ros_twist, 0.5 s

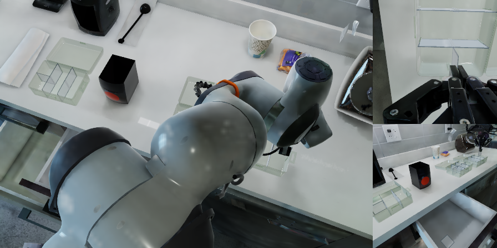R 393 -385 100, -2 -9 -100, 97 -24 0, 1. Camera -1 -151 962, 45 4 -89, 9 -100 0

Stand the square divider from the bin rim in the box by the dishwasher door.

twist: {linear: {x: -0.001, y: -0.001, z: -0.007}, angular: {x: 0.01, y: 0.00, z: 0.00}}
gripper: {position: 0.000}
